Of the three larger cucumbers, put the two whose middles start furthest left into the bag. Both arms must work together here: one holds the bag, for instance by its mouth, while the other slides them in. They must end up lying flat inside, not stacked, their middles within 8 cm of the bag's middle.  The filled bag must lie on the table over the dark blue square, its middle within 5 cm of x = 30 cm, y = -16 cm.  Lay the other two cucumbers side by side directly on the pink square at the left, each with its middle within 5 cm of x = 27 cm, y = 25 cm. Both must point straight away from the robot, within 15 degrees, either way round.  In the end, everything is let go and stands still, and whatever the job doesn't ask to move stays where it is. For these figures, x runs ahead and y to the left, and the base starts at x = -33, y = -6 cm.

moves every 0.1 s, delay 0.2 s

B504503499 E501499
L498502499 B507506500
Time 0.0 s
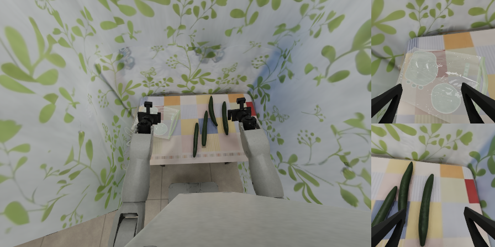C564 R580685358505562578599487504089e577653207 L443688356493563577599513498089e450653206 E500564

R502500501 L498503499 B511510500
L499502499 B513512500
B515513500
B515513500
B515513500
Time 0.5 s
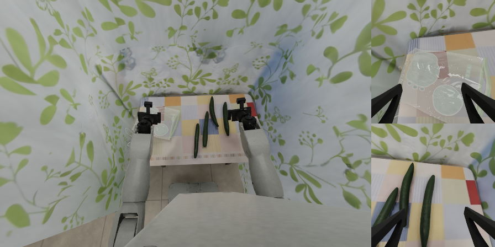C564 R577684366503562578599487506090e577652215 L439687361491563577599513501089e451652211 E500564

B515513500
B515513500
B515513500
B515513499
B514513500
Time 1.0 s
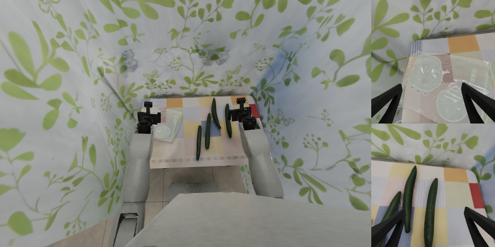C566 R581685358503562578599487506090e582652207 L443687353491563577599513501089e455652202 E500564

B514513500
B514513500
B511509500
B508506500
B505503500
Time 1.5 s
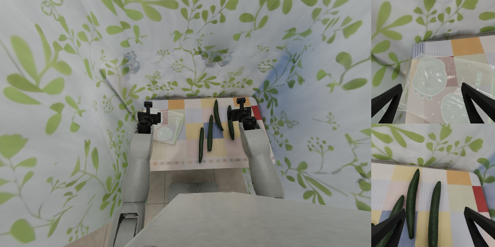C565 R579682361504562578599487506090e580649210 L442685356491563577599513500089e453649206 E500564

hold
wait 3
R495503495
R491506490
R484512482500501501494
R476518475499501502494
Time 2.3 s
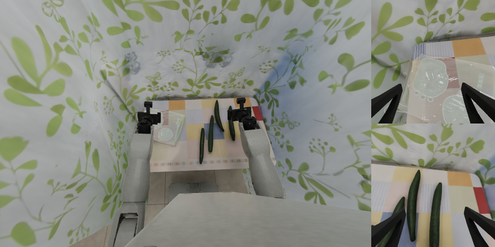C565 R582684363504562578599487505090e581651212 L445686359492563577599513500089e455651209 E500564

R473519474499501503500
R475517474499501503495
R478515474500502502495
R477516474
R473519472499501502495
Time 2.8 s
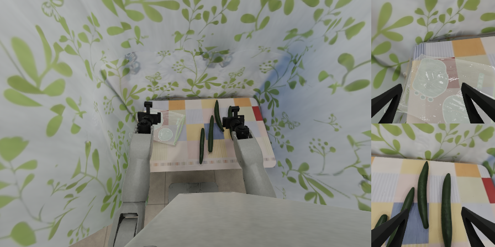C565 R573691353504562578599489503080e575651202 L445686359492563577599513500089e455651209 E500564

R474518472499501502495
R476517473500502502500e493495476
R476517473500502502495e496495477
R476517472499501502495
R479518472
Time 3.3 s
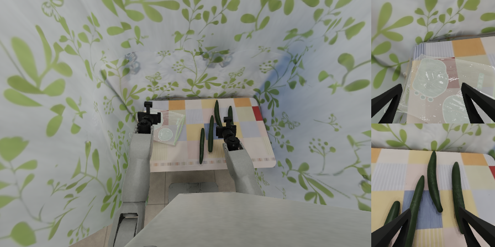C565 R561698340505562578600491500072e568649190 L445686359492563577599513500089e455651209 E500564

R478518472499501502495
R473517472499501503495e497494481
R475517473499502503500e500494482
R486512483e509498490 Le500500500
R492512484
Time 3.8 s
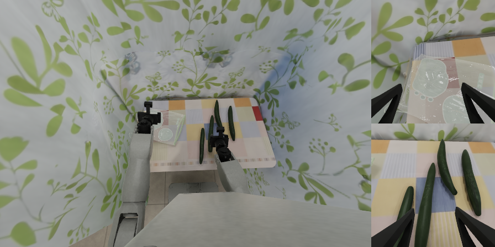C565 R550705327505563578600495498062e566646181 L445686359492563577599513500089e455651209 E500564

R499507491e513499496 Le500500500
R499504495e517501500 Le500500500
R491506490500500501500
R497505492501501500494e512499497 Le500500500
R498504495500500500494e516501501 Le500500500
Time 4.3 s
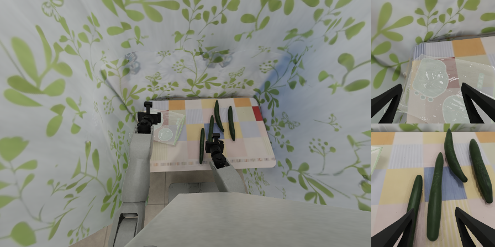C565 R545709321504564577600497498062e570645178 L445686359492563577599513500089e455651209 E500564

R491507491
R498506493e511500499 Le500500500
R499504495e515501502 Le500500500
Re520502506 Le500500500
R497505493500501500500
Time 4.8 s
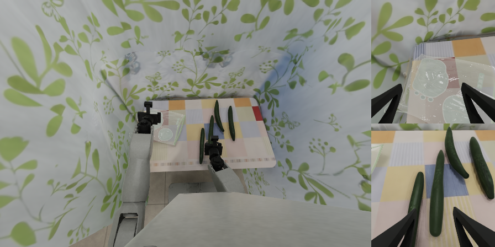C565 R542711317505564577600497497056e574645177 L445686359492563577599513500089e455651209 E500564

R497504495e509500501 Le500500500
R498503496e514501504 Le500500500
R497501499e518501507 Le500500500
R500503497
R502502498e511500504 Le500500500
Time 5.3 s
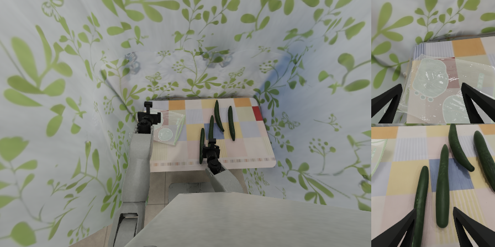C565 R539713313504564576600499496056e580645178 L445686359492563577599513500089e455651209 E500564

R498503497e514500505 Le500500500
R492505493500500501500
R499504497e510500504 Le500500500
R501503498e514500506 Le500500500
Re519501510 Le500500500
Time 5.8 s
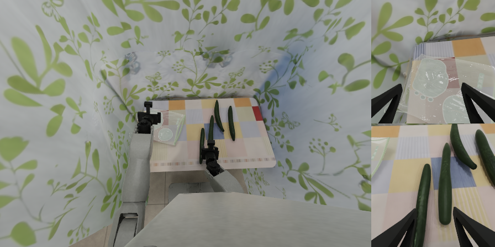C565 R538715312505564577600498495056e585645180 L445686359492563577599513500089e455651209 E500564

R499503497
R499503497e509500504 Le500500500
R498503497e512500506 Le500500500
R498501499e517500510 Le500500500
R499503496501500500500
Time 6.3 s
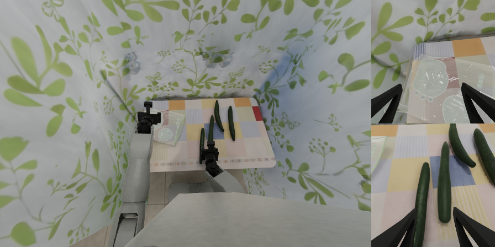C565 R537716310505564577600498495056e590645183 L445686359492563577599513500089e455651209 E500564

R502502499
R500503498500500500495e502500501 Le500500500
R500501499500500500494e509500507 Le500500500
R495504494
R498503497e508500506 Le500500500
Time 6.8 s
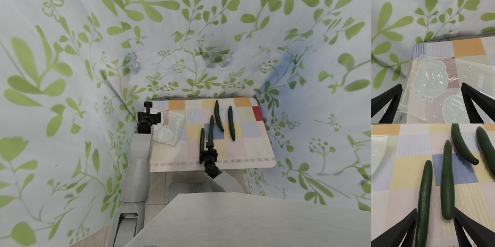C565 R535717309504563577600499495052e594645185 L445686359492563577599513500089e455651209 E500564

R501502500e512500510 Le500500500
R502500502e516500514 Le500500500
R501501500500501500500
R501502498
R498502497e502500502 Le500500500
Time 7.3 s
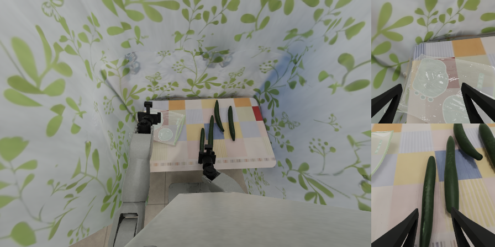C565 R534718307504564577600500495050e598645188 L445686359492563577599513500089e455651209 E500564

R498502499e508500508 Le500500500
R496503496
Re509500508 Le500500500
R504501501e512499512 Le500500500
R500502500
